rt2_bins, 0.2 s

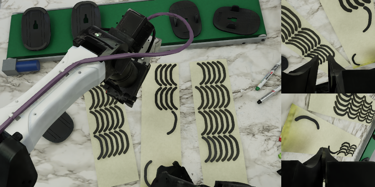R 125 32 96, 29 62 -73, 65 43 63, 0. L 295 112 112, 15 -11 -98, -41 -91 4, 17. Camera 4 0 852, 38 10 -92, 4 -99 -9

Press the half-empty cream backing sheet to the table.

0 123 115 117 122 120 142 255 125 112 126 129 127 135 201
